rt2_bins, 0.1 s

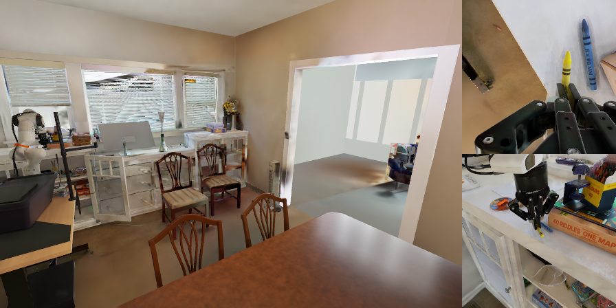R 658 -33 428, 5 -5 -100, 88 -47 6, 7. Camera -2570 -512 1000, 82 -51 -25, -52 -85 0

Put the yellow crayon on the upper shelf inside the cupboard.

0 124 126 130 128 126 129 255
